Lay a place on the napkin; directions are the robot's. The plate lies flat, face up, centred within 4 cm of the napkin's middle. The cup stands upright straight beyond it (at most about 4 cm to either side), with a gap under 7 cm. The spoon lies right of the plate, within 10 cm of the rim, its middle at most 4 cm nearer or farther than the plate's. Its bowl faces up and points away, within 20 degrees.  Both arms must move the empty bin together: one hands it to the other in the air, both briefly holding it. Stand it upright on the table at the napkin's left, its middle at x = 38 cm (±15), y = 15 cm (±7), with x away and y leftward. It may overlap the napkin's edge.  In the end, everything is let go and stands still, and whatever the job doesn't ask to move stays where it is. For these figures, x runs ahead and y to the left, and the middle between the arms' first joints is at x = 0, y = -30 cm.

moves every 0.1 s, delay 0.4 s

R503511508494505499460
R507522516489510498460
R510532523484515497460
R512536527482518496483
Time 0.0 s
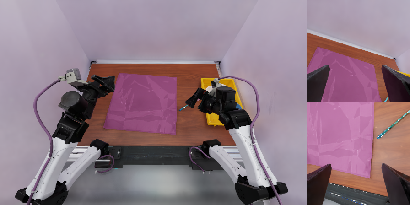C561 R553658337467563571586550495088 L444619348510499600586451491087

R513533528483520496487
R513528529486520496500
R513524531487521496500
R513520534488521495500
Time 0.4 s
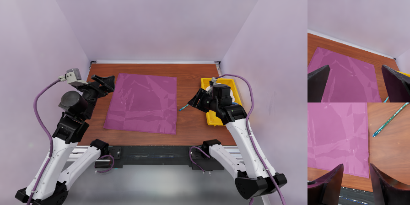C561 R554665340473572564587547483041 L444619348510499600586451491087

R514517536489521495500
R514518536489521495500
R514520534488521495500
R514522532487521494500
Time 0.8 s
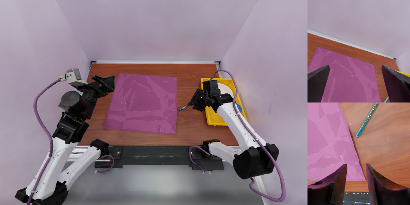C561 R558681347489588546584533456033 L444619348510499600586451491087

R513521528487520494500
R513518523488518494500
R512514517489516495500
R510506510493512496500
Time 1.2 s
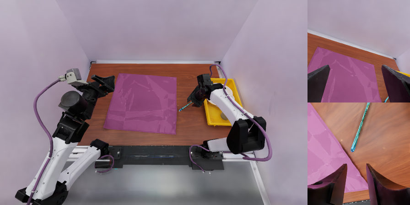C561 R561690355499594534577523440033 L444619348510499600586451491087

R509504508494510496500
R508503506494509496500
R507503508494508496500
R508504507494507496500
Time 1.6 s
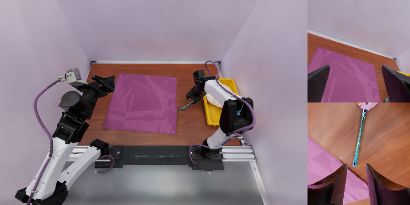C561 R564698362506598521567511427033 L444619348510499600586451491087

R507503505495507496500
R507502504495507496500
R507502505495507496500
R507501504495506496500
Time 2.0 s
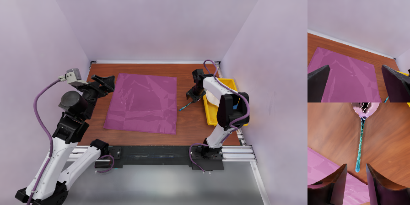C561 R565701365509598515562506422033 L444619348510499600586451491087

R507499502496505497500
R506497500497503497500
R505495499498503497500
R504494500499502497500
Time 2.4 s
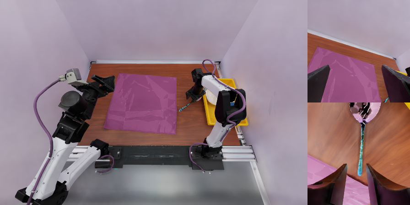C561 R565703367510599511559503419033 L444619348510499600586451491087

R504495500499502497500
R504495500499502497500
R504495500499502497500
R503497499
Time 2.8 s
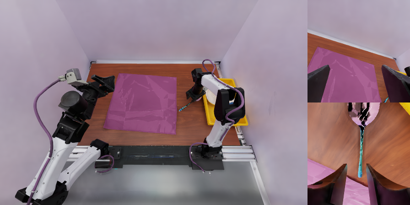C561 R566704367511599509558502418033 L444619348510499600586451491087

R501500498
R500501498
hold
hold
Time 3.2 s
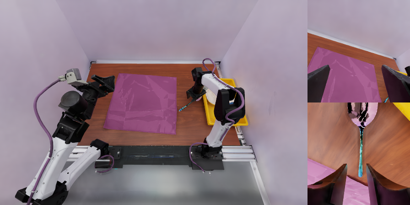C561 R567702368513599509557501418033 L444619348510499600586451491087

hold
hold
hold
hold
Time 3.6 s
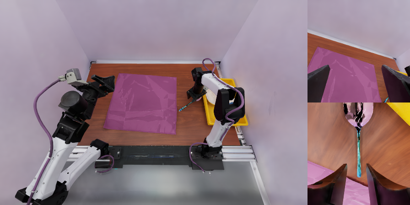C561 R567703367514599508556499417033 L444619348510499600586451491087

R499503500
R499505498500498501500
R500508497
R500509495
R500512493
R500513490499497501500
R500514490499497501500
R500512491500497501500
R500511493500497501500
R500510494500496501500
R500511494500496501500
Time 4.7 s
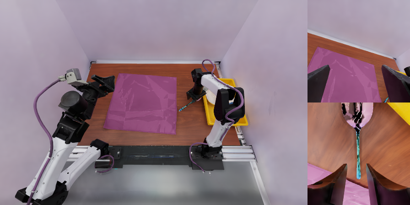C561 R567705366514599507556498417033 L444619348510499600586451491087

R500510494500496501500
R500512493500497501500
R499512494500497501500
R499514494500497501500
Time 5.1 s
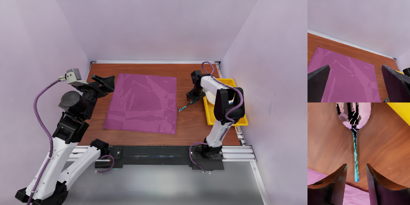C561 R567707365514599508556498417033 L444619348510499600586451491087

R499512495499497501500
R499513495499497501500
R499515494499497501500
R499517493499497501500
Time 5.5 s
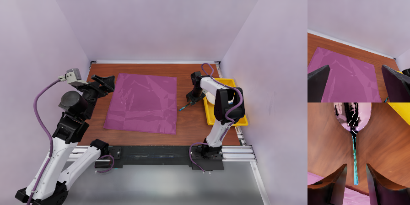C561 R568710365514599508556499417033 L444619348510499600586451491087

R499516492498497501500
R499516494498497501500
R499516494498497501500
R499517494498497501500
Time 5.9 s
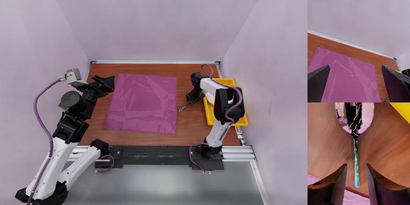C561 R567711365514599509556500417033 L444619348510499600586451491087

R499517493498497501500
R500500500500500500500
hold
R500499500
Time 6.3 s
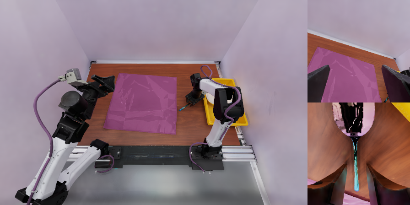C561 R567713365514599509557500418033 L444619348510499600586451491087

hold
R500500501501500500468
R500500501501500500468
R500500501501500500480
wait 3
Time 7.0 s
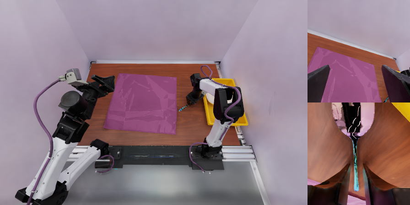C561 R568713365514599509557500418013 L444619348510499600586451491087

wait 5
R492488499499499500497
R485477500
R474470502500493500497
R468465505500488500497
R466472503500483500497
R467479501499478500497
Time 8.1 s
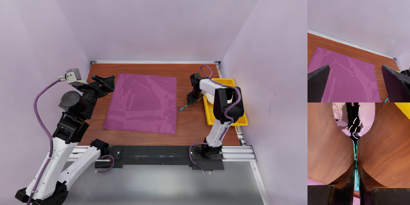C561 R567713365514599509557500418005 L444619348510499600586451491087

R468488500498475499497
R469493500497472499497
R468497502496471499497
R468499501496470499497
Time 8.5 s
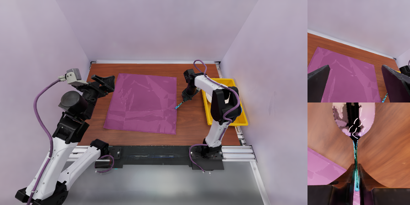C561 R556705368512598513566502425005 L444619348510499600586451491087

R467498501496470500497
R466497501497470500497
R465496502497470501497
R464497502497470501497
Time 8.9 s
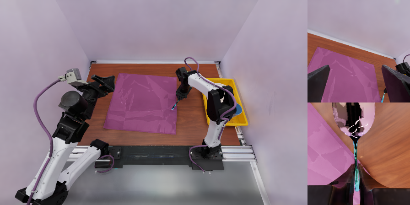C561 R544702369510598516584501446005 L444619348510499600586451491087

R466503501496471501497
R470508500496473501497
R476510499496477501497
R484513499496483501497
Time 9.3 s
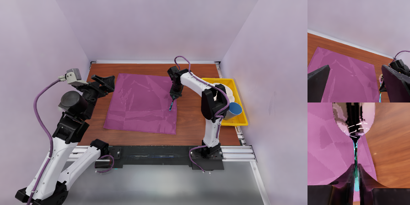C561 R534702371506598519595499470005 L444619348510499600586451491087

R489512500497488502497
R492511501498492502497
R492510503499494503497
R491511502499495503497
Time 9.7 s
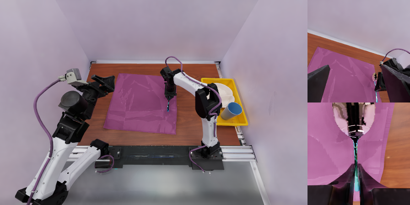C561 R527704370504598517599498489005 L444619348510499600586451491087

R492513501499495503497
R492515499498495503497
R493515498498495502497
R495513497497495502497
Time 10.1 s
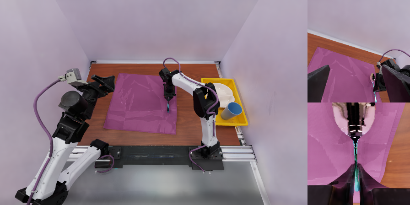C561 R526707371504599517600497495005 L444619348510499600586451491087

R496511496497496502497
R496509495497496502497
R497508495497496502497
R497508495497496502497
